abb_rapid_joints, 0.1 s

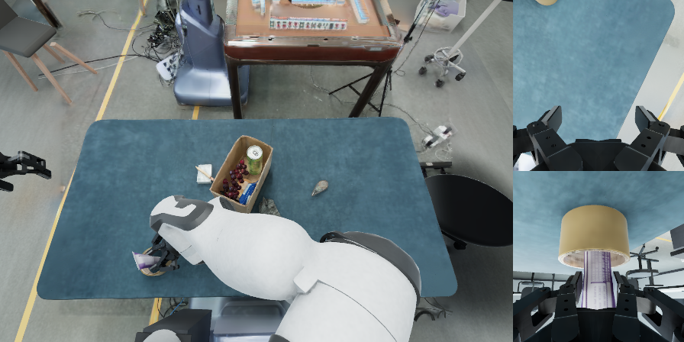R joints 21 32 31 -123 81 141 -9, 271 296 83, -40 75 -53, -88 -47 1, 35. L joints 12 -3 23 -118 1 115 146, 438 560 309, 0 -1 -100, -40 92 -1, 85. Camera 243 -27 862, 40 1 -91, 3 -100 0
T_ROB_R: MoveAbsJ [20.8,32.2,31.1,-123.1,80.9,140.6,-8.7], vmax, fine, tool0;
T_ROB_R: g_MoveTo 34.9;
T_ROB_L: MoveAbsJ [12.4,-2.8,22.9,-118.2,0.9,115.4,145.9], vmax, fine, tool0;
T_ROB_L: g_MoveTo 84.8;

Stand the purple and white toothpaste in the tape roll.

T_ROB_R: MoveAbsJ [21.0,33.1,30.9,-122.4,80.6,140.8,-8.8], vmax, fine, tool0;
T_ROB_R: g_MoveTo 74.8;
